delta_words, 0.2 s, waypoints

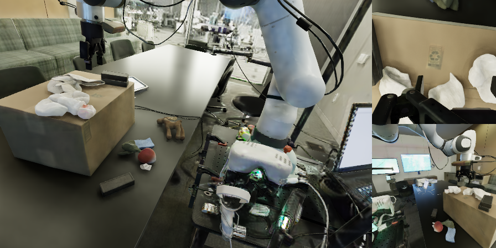R -331 264 755, -2 100 -3, -6 -4 -100, 87. Camera 664, 9 53 84, 99 -16 0

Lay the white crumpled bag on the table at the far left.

R right 2 down 8 near 75 tipaway 2 cw 5 tipright 1 open 1
